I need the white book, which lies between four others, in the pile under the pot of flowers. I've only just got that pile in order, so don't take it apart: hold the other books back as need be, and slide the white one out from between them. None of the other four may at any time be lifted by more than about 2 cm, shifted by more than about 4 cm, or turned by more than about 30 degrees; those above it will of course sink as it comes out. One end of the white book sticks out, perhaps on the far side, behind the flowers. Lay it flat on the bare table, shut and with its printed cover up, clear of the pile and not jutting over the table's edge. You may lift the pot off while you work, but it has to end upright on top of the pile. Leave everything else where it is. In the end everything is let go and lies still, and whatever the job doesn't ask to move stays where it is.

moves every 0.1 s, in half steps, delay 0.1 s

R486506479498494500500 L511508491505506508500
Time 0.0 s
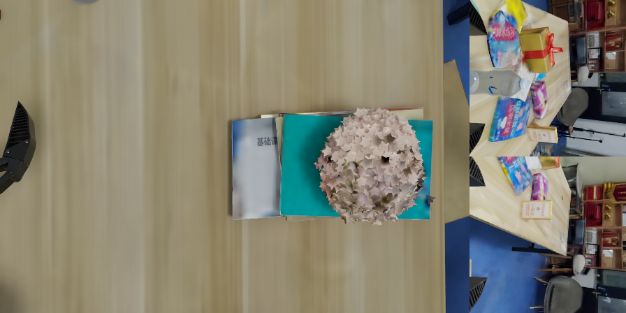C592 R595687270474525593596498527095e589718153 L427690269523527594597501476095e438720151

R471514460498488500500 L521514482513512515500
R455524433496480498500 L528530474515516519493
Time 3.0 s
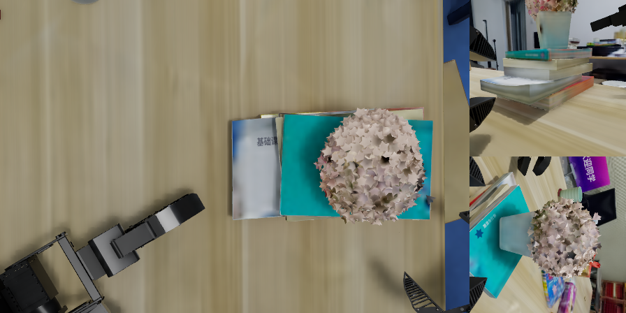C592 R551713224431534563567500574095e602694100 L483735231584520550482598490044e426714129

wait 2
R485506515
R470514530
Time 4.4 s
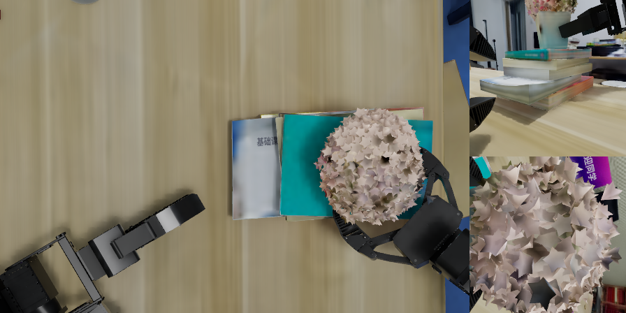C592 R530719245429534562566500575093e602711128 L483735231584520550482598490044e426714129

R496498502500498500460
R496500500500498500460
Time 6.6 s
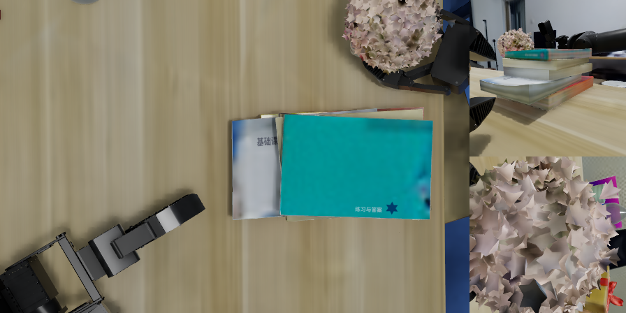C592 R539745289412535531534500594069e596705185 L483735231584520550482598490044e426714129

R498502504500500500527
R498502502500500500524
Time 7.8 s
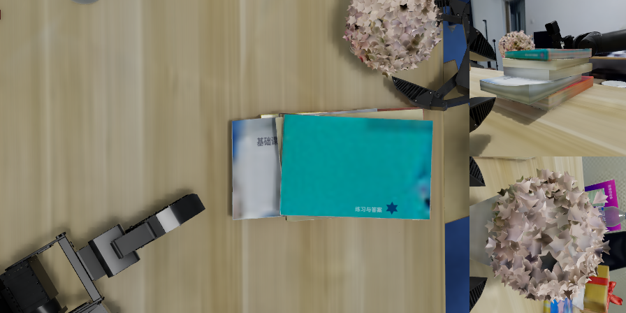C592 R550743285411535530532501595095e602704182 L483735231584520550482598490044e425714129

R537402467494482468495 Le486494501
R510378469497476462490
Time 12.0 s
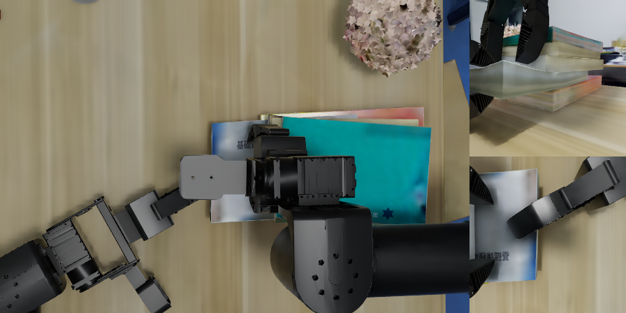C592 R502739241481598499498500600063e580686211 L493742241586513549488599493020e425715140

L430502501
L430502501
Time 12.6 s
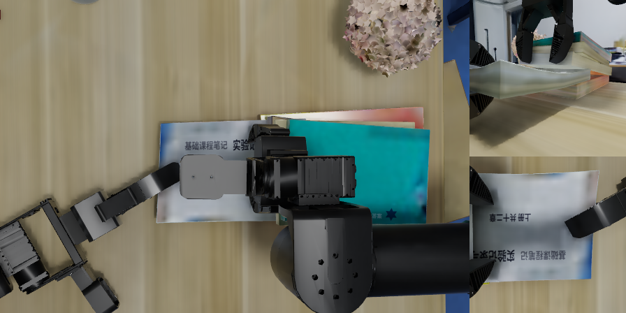C592 R503739242481598499498501600063e580686211 L475742241586513549489599493020e414709141

L436504499
L436504499
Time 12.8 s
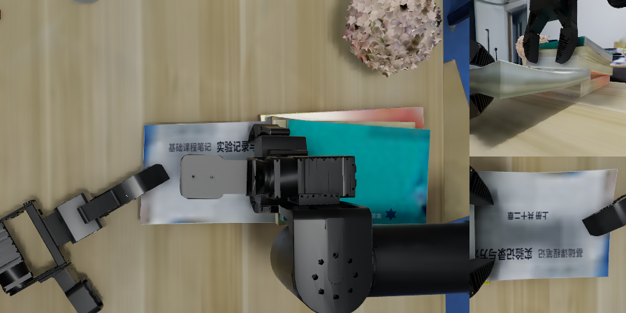C592 R503739242481598499498501600063e580686211 L469742240586513549489599493020e411708141

L440506500498498506490
L444506500495498510490
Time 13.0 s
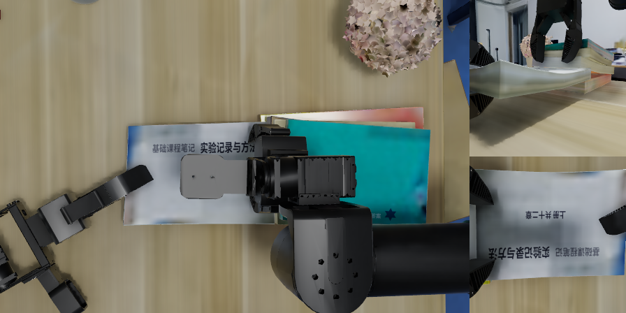C592 R503739242481598499498501600063e580686211 L463743240586514550488599493020e408706142

R490478499501500510500 L448504500495500510490
R480454499501500520500 L454498501495500508490
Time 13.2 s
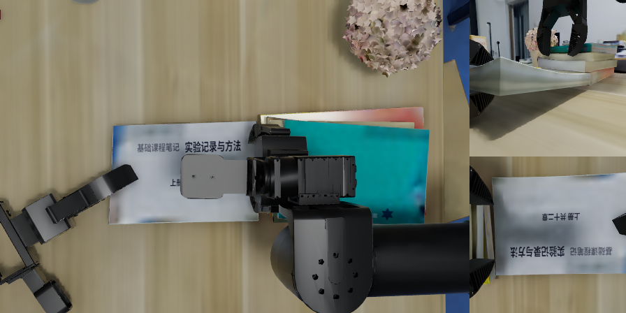C592 R502739242480598499498500600063e580686211 L458744240585519549484598490020e406704142

R474422500500500532500 L458498503498500506490
R472402500499500538500 L460498501498500506490e472472504
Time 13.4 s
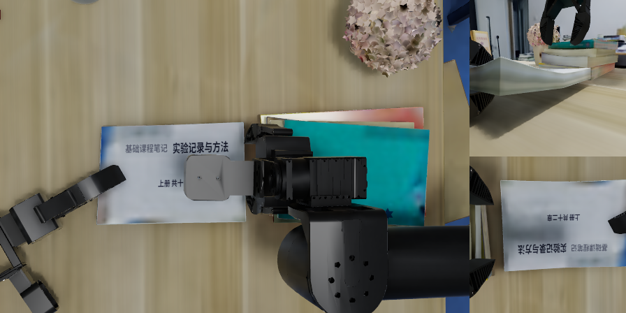C592 R500733242472596499499500600063e582687210 L454745239584522549481598489019e404702143

R515412519501502536500e556512476 L478496502495498512514e474474498
R558432534502502532500 L496494502493500514513
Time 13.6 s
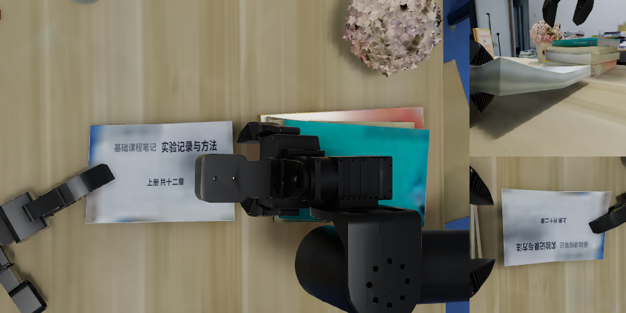C592 R499724242459591499498501600063e586689208 L450745240583525549478597487020e401699144

R594456553502506524509 L508490501489502519525
R603474552501506518509 L508486505486500525519
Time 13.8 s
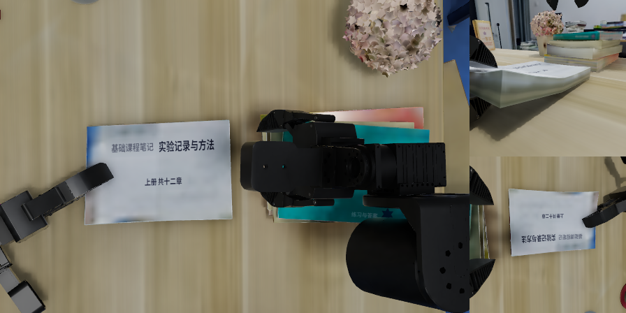C592 R507718247450587500499500600063e594690203 L450745240581533548472594483030e400698143

R608482554501506514513 L508488505488502525519
R610484556501506514509e573488457 L506498502486502527511
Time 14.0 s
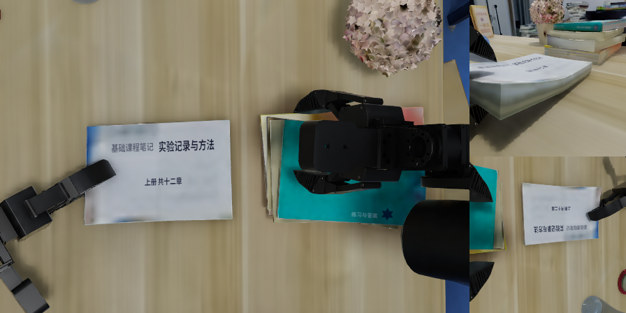C592 R517716252445583501501500600070e602692198 L451745241577543546463590477044e398696143

R610484556499506514511e569480463 L508502501484502529512
R614482560501508514508 L510500499486502527508
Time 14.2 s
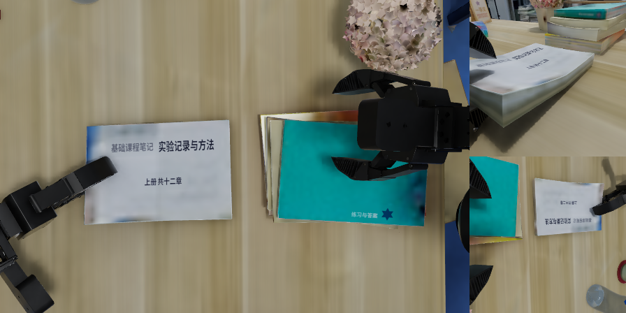C592 R528714257440580501502500600076e609691194 L451746241572555543453584472052e397694143

R610488558501508516511 L497498492488502521507
R612494558501510516508 L481496485491502517500
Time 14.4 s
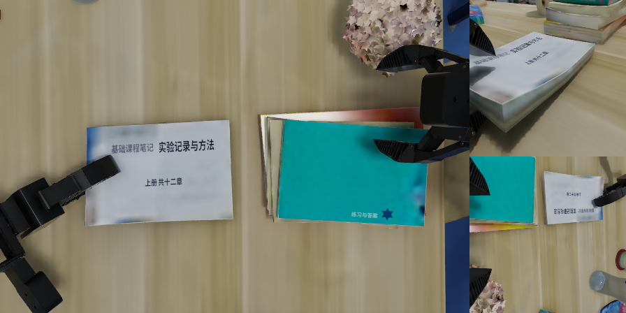C592 R539712263436577503504500600082e614689190 L451747241566564539445577467057e395692144

R598522559502514526510 L466498477493502514500
R584548558504518534507e509522463 L460492475495502510500
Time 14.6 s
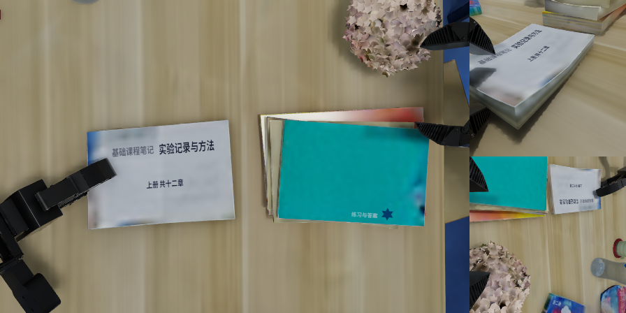C592 R550712269431572506507499600088e617689187 L448747239562569537441572465059e393689144

R553584546503522538505e489542459 L456460475498500506500
R531600538505524538500 L456430473
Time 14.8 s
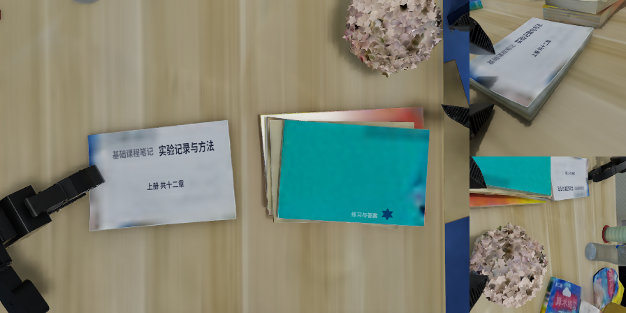C592 R557718275422562512514498599093e617693183 L444745236560571535439570464059e391686142

R506606525503522538500 L456420475
R500600522504524534500 L458422475
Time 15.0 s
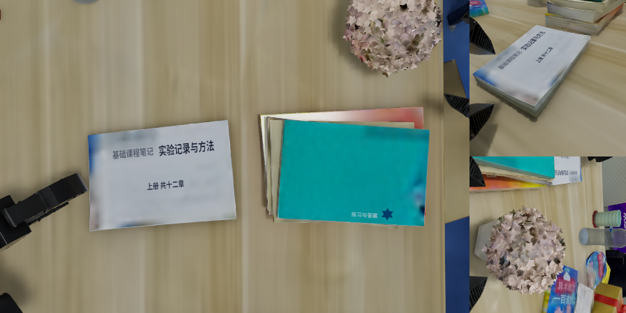C592 R559728279416550520522498598094e613698180 L440737234560571536439570463059e389682139

R499576516504518526500 L467438482
R499556508501512518500 L477456488
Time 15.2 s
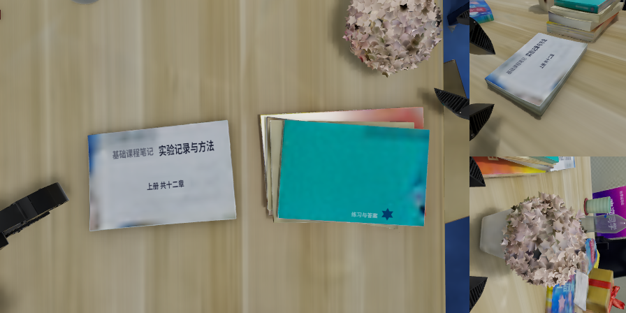C592 R559738281413540528530499595094e608703179 L435730231560572536439570463059e387678137

R499522508501506510500 L490478493
R498504504 L498492498
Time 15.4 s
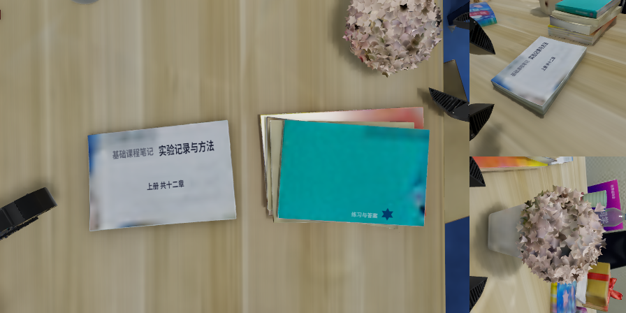C592 R559743282412535531533500594094e606704179 L433727230560572536438570463059e387677135

R498494504 L502496498
R498494502 L502496498
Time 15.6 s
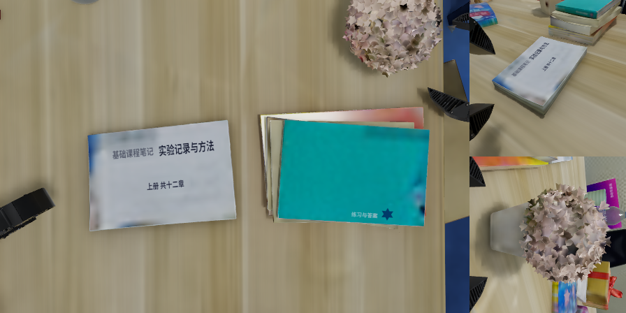C592 R560744282412535531534500594094e605705179 L433726230560572536438570463059e387677135

R498494500 L502496500
R498496500
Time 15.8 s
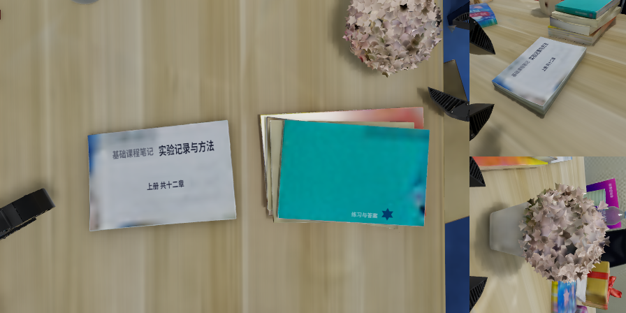C592 R560743282412534531534500594094e605705179 L433726230560572536438570464059e387676135

hold
hold
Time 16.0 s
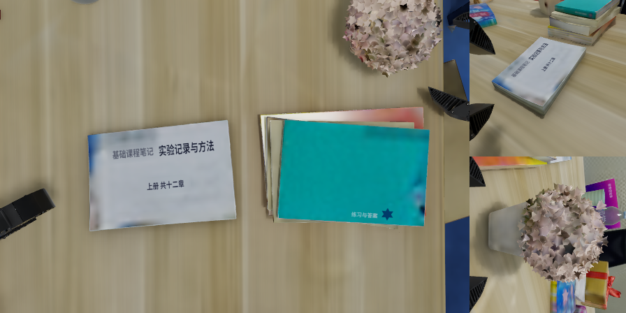C592 R559743282411534531533500594094e605705179 L433726230560572536438570464059e387676135

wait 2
R479506507
R459512513
R445514518
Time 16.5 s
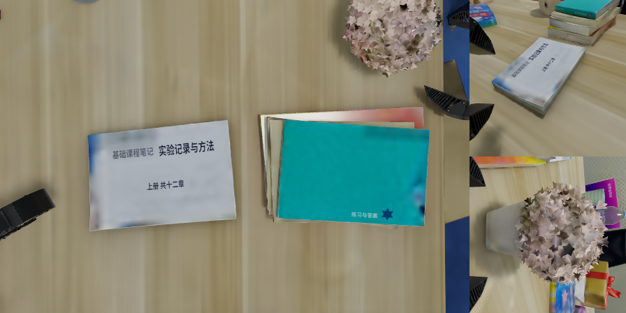C592 R557743283411534532533500594094e603705180 L433726230560572536438570464059e387676135

R442512520
R444508520
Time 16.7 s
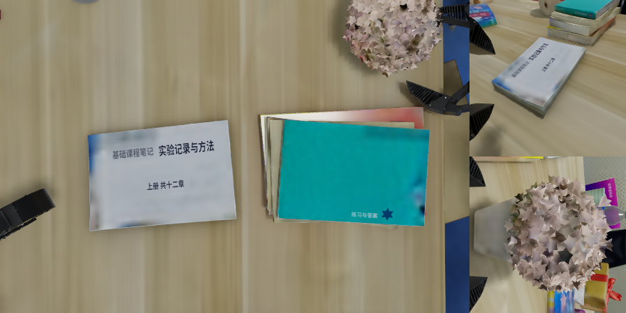C592 R551745285411534531533500594094e601706181 L433726230560572536438570464059e387676135

R447504518
R457504515
